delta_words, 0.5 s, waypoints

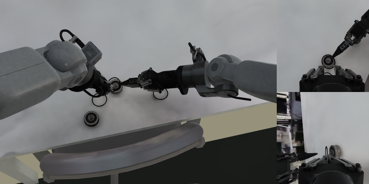R -46 1044 427, -90 42 8, 42 91 -4, 1. L -84 1021 415, 28 93 25, 68 0 -73, 28. Camera 1093, 0 93 36, 100 0 0

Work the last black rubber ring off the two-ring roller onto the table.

R right 76 up 2 away 30 cw 7 close 1 L left 3 up 3 near 6 ccw 2 open 1
